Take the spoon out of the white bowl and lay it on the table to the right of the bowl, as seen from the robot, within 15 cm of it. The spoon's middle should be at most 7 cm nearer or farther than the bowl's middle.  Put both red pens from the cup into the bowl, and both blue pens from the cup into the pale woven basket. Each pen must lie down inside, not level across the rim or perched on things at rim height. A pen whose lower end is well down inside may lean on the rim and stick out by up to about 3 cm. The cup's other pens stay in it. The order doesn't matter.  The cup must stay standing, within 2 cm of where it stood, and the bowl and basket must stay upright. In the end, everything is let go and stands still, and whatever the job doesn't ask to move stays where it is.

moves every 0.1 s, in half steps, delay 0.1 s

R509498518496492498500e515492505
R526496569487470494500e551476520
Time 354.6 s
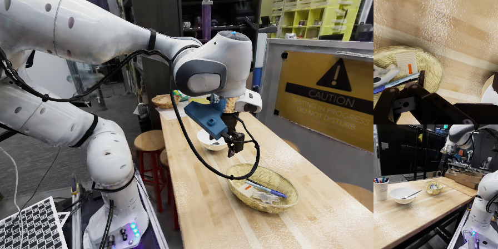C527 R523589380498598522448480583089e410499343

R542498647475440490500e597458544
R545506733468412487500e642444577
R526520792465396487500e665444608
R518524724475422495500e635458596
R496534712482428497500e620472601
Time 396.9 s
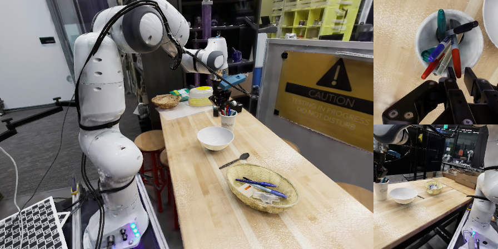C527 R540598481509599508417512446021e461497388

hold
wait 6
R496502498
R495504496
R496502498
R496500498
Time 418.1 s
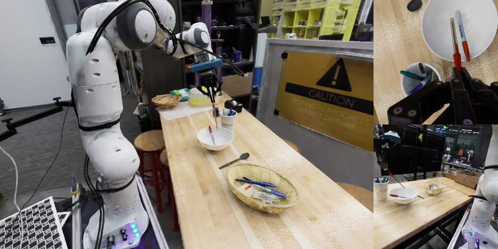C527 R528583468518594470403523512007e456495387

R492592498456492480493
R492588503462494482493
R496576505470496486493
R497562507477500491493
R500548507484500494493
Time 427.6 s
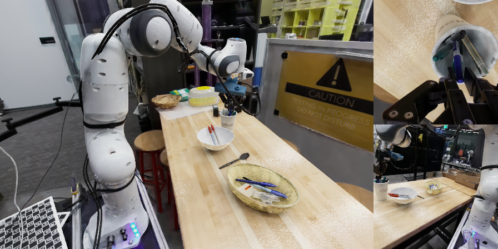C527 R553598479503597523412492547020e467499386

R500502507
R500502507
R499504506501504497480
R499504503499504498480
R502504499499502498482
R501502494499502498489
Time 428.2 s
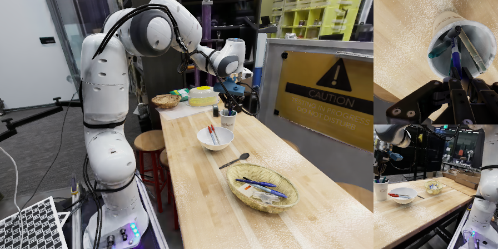C527 R552598481504597524413491549011e467499387

R501502494499500498489
R501502494499500498489
R501502494
R501502494
R501502494
R501502494
R502488499
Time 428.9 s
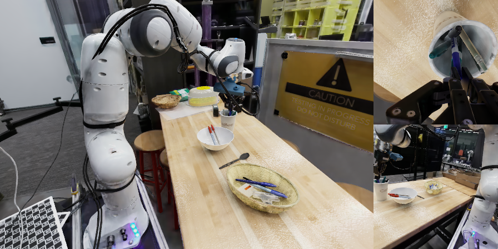C527 R553598481504597524413492549011e467499387

R504472502
R510440508
R515408516
R510416515
R504436509
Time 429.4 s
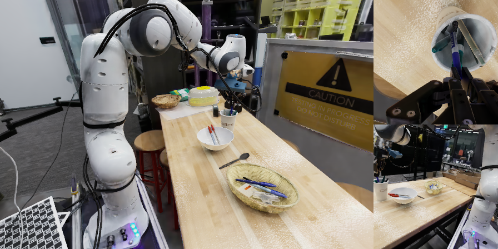C527 R555593481506597524413493549011e467499386

R495464503
R493482500497498507490
R492488498497498507490
R490488499497498507490
R494488502
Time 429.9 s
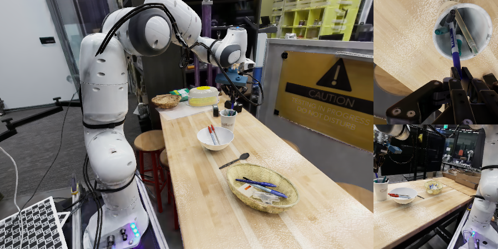C527 R555588482506597524413493549011e466498386

R495492503
R498496504
hold
R499502503
R500504504
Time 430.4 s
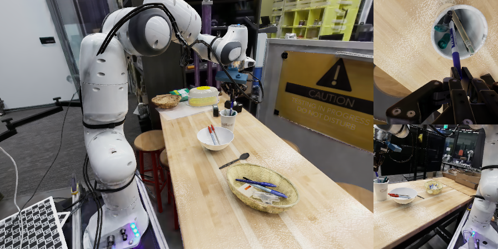C527 R555586482504597523413492549011e466498386

R500504504
hold
hold
hold
hold
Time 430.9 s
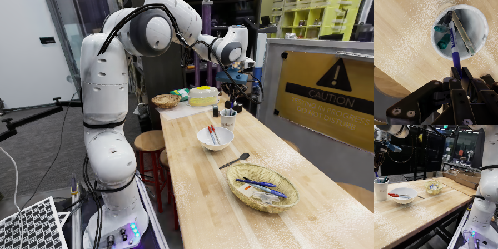C527 R555587482504597523413492549011e467499386

R506456513
R513416525
R517376527
R519354526
R519372478496508505490
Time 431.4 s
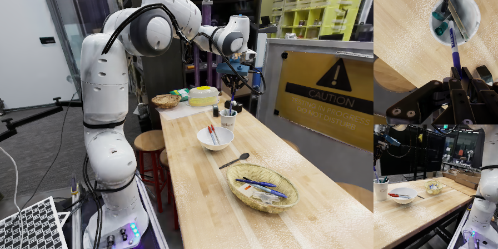C527 R556575485504597524413491548011e467499387

R520396435492516510490
R520446406489520512490
R517480394488524515490
R510502394489524516490
R502506418491520513490
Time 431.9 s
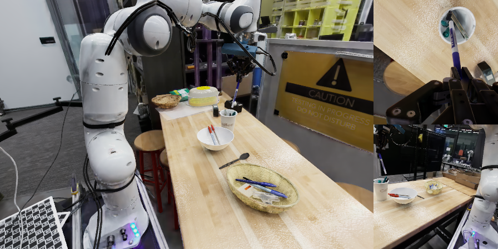C527 R559559475500598520417489554011e467498385

R499512420493522514490
R492516414491524515490
R492520403490528518490
R492516422493522514490
R490518418491524515490
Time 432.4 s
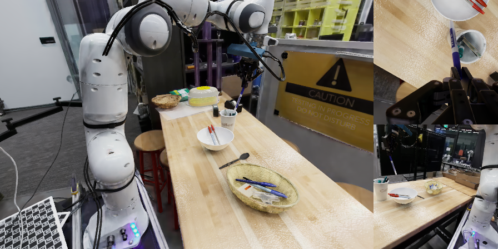C527 R562562459492599514427485566011e468498383

R488522415489528516490
R489526412489528519490
R492530406489532519490
R494534402488534522490
R496532412487532520490
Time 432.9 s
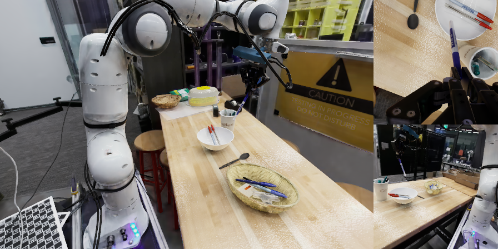C527 R563566444483598509440482578011e470498381

R496536412488532522490
R497540414486534523490
R498536423488530522490
R500538422488532522490
R500538419488534522490
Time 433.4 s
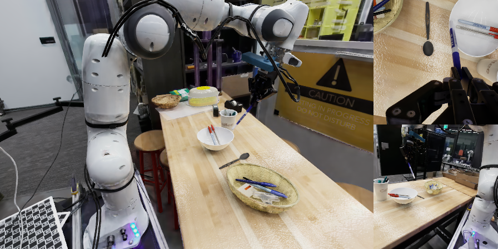C527 R563572430472596505456482588011e473499379

R502534425487532520490
R503536424487532520490
R504536421487532520490
R505536426487532520490
R507538422488532522490
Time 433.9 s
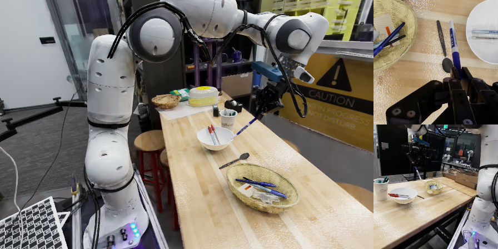C527 R563580413460591504476485596011e478502377

R508540421488532522490
R510544420488532522490
R509546418487530520490
R509548418487530520490
R508550421489530519490
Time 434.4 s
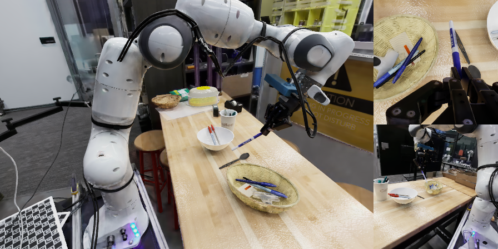C527 R564588398449586505495491599011e485506375

R507536441491524515490
R507540441491522513490
R508542438491520513490
R506550432490520514490
R505540442491518513490
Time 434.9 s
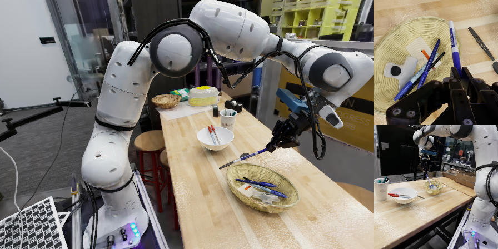C527 R566597386442581508508496600011e492510373

R506546444494514509490
R507548448496510505490
R506548451498508504490
R508542457
R509540463
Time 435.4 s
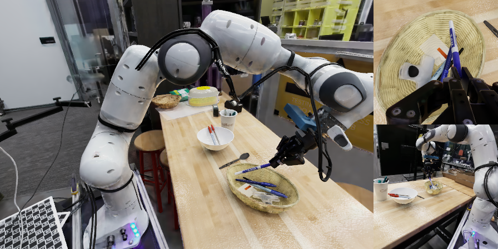C527 R566606376438578509515500599011e497515371

R509538470
R509534473
R508530476
R506522480
R504522481
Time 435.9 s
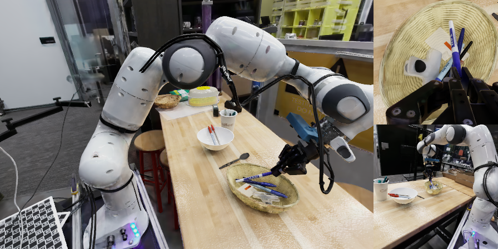C527 R567611373438577510516500599011e499517370

R504522483
R503524482
R503524482
R501524483
R499520484500500496514
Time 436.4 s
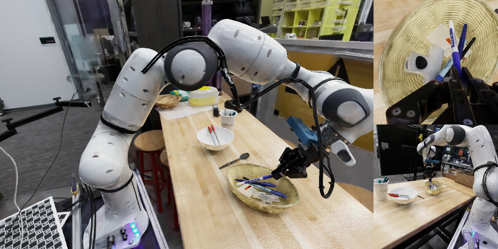C527 R567614372438578510516500599011e500518370

R500516486500500496509
R499512487501500497509
R499510487
R499508487
R499508487
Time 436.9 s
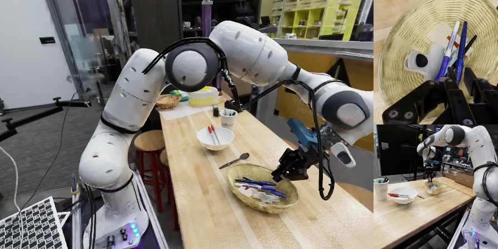C527 R567615372438578510516500599020e500518370

R497508488
R496506491
R494502494
R494498499
R496494500
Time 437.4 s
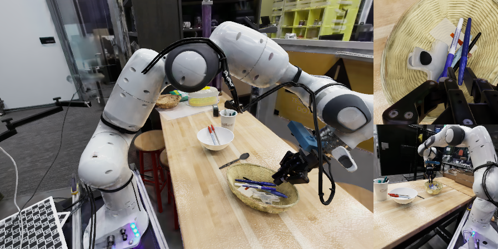C527 R567617370438578510516500599020e500518370

R497494502
R498494501
R498496501
hold
hold
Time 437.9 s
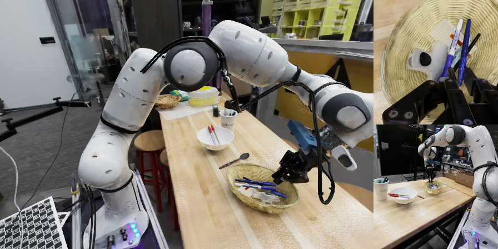C527 R567616371439578511516499599020e500518370

hold
hold
R511456498
R521412496
R533372496500500500540
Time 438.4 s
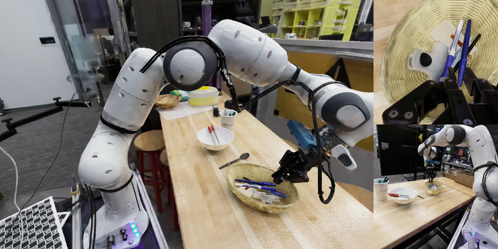C527 R567616370439578510515499599020e500518370

R538346492498500501540
R531386492498502501540
R522434493498502504540
R511478495497504507540
R505498497497504507540
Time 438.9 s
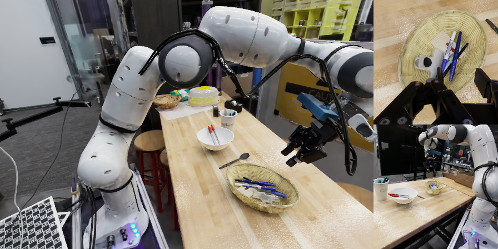C527 R572594370441580510514498599052e498516368

R504504500497504507532
R506502498497504507523
R507500500497502507515
R512496500499502503506
R510494501
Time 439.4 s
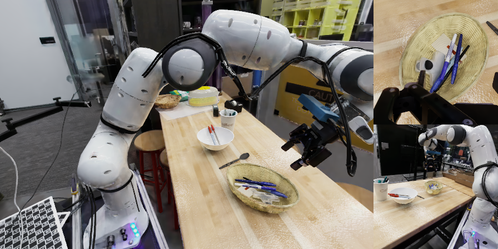C527 R571595369438578509515500599089e500517368

R508492502
R504492502
R500494504
R498498504
R498502504
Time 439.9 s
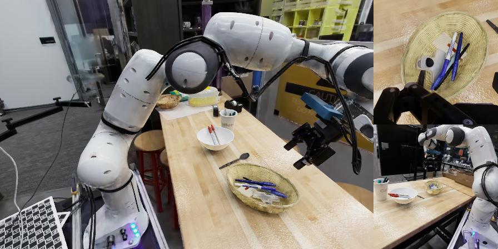C527 R573594369439579509515500599089e501519368

R496502505
R496502505
R497502502
R497502502
R496502500
R496502500
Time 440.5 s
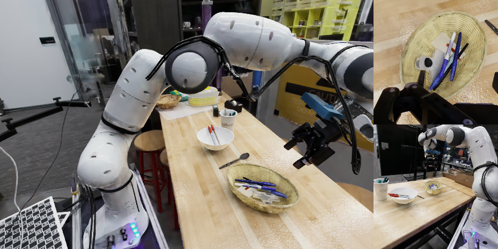C527 R573594370439578510515500599089e501519368

hold
hold
hold
hold
hold
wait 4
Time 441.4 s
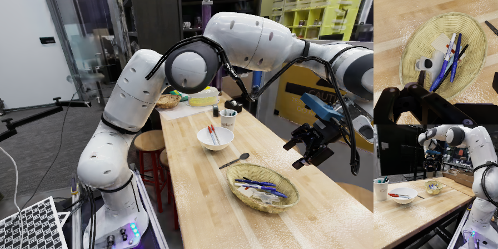C527 R572594370438578510516499599089e501519368

hold
hold
R503502501
hold
hold
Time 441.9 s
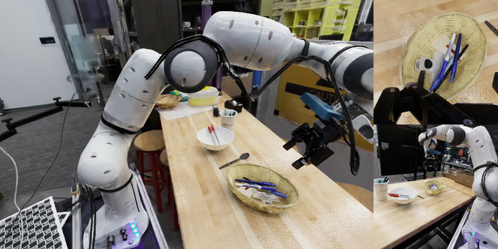C527 R572594369439578510516499599089e500518368

hold
